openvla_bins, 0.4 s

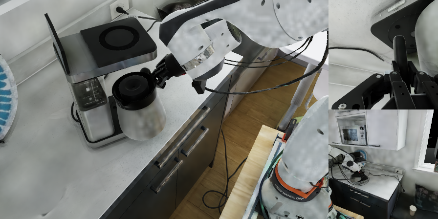R -48 -98 1029, -66 30 69, -24 79 -57, 18. Camera 1057, 0 -65 -76

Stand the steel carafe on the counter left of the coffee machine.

128 155 98 125 133 120 0
